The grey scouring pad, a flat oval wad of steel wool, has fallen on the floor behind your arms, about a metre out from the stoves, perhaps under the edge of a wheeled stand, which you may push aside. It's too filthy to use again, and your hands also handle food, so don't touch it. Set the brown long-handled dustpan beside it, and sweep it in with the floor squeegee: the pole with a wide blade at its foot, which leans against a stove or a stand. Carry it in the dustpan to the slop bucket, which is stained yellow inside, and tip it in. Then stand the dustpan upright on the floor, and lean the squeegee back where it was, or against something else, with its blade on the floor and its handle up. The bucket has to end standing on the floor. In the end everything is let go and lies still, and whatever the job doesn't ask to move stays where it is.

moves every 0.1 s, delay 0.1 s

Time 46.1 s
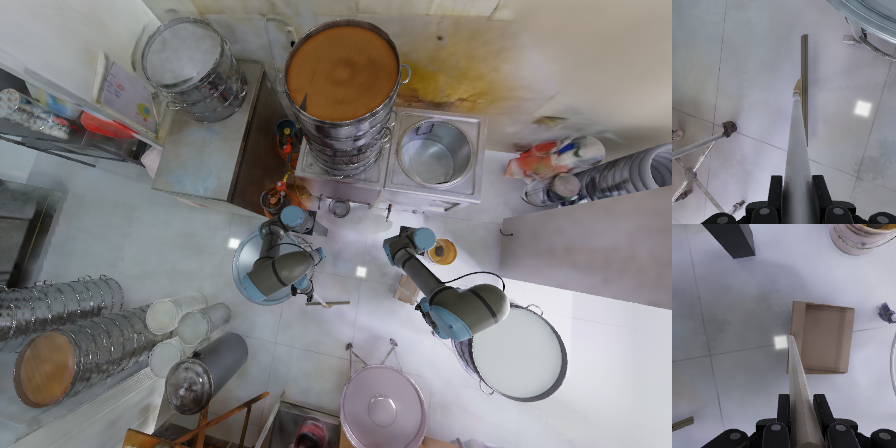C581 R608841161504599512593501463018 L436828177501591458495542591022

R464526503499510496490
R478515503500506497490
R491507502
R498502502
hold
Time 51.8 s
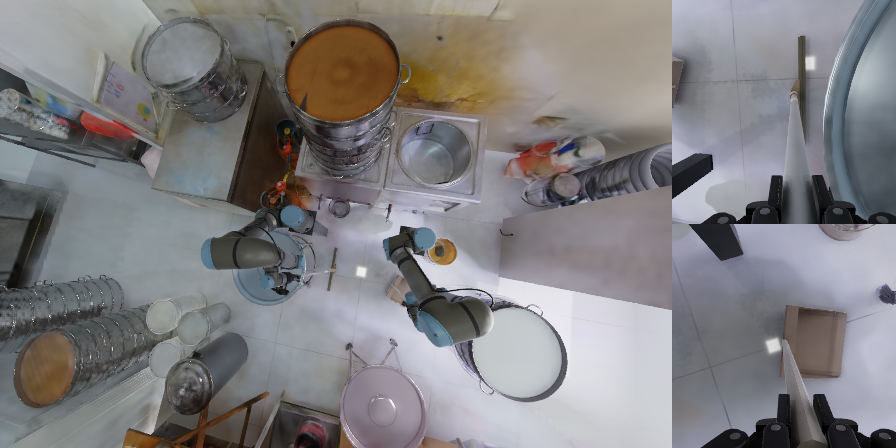C581 R599850162509599510589497455018 L411829206526596494405527518022

R500505499 L495506501
R500504500 L496504500499500499490
R500505500 L497503500
R500504500 L498503500
R500504500 L497504501
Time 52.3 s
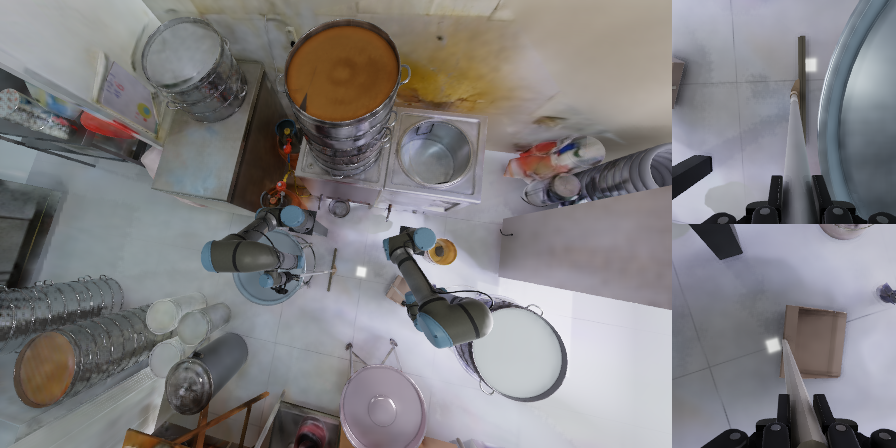C581 R599852162509599510589497455018 L409831206527596494406528517022

R500503499 L497504501
R500503499 L497503500
R500503500 L498502500
R500503500 L498502500
R500503500
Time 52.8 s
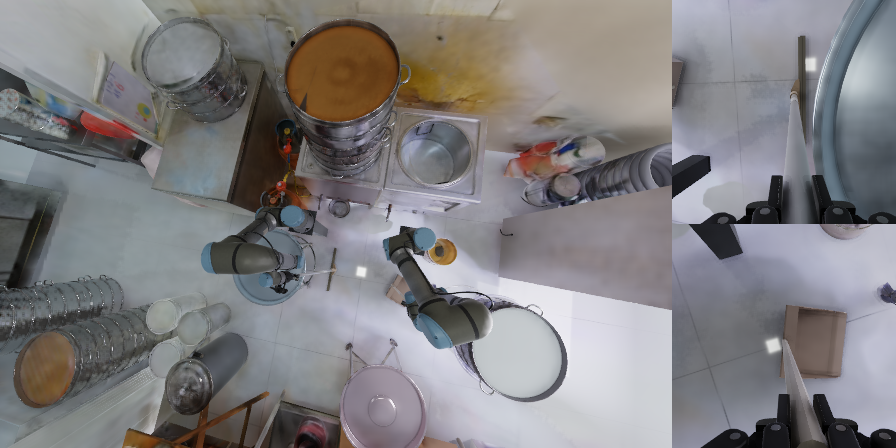C581 R599852162509599510589497455018 L408832207527596494406528517022

R500503500 L499502500
R501502500 L499501500500500499490
R501502500 L498502500
R501502500 L498502500
R500503500 L499503500
